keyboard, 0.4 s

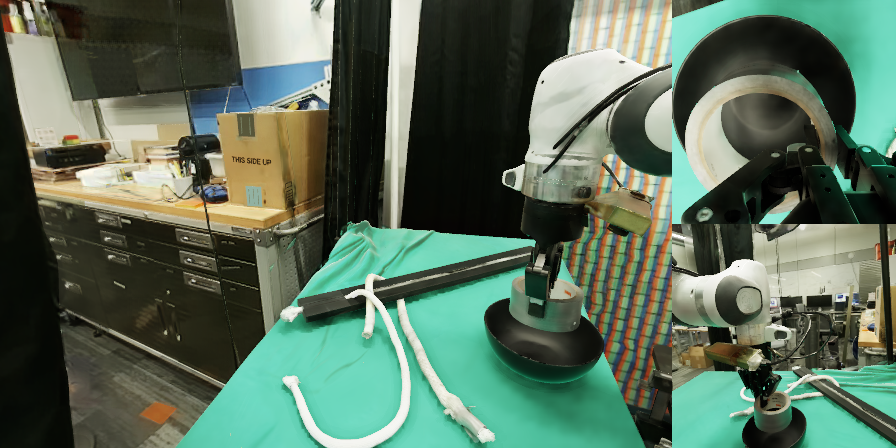R 294 294 476, 0 100 -1, -64 -1 -77, 13. Camera 423, -1 30 95, 100 4 0

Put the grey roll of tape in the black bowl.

> f32 x12
